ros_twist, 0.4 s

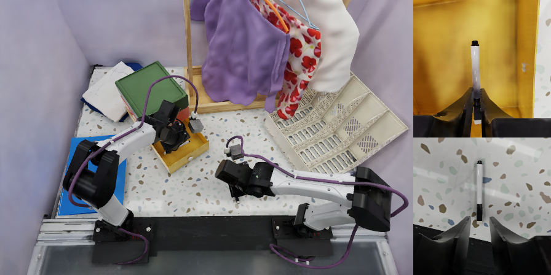R 133 -84 78, 46 13 -88, 29 -96 1, 28. L 298 136 60, 25 -36 -90, -88 -47 -6, 9. Camera -157 31 973, 48 -1 -88, -1 -100 1

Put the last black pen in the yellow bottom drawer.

right_twist: {linear: {x: -0.003, y: 0.000, z: 0.002}, angular: {x: 0.00, y: 0.02, z: 0.00}}
right_gripper: {position: 0.028}
left_twist: {linear: {x: -0.006, y: 0.004, z: -0.032}, angular: {x: 0.00, y: -0.01, z: 0.00}}
left_gripper: {position: 0.000}
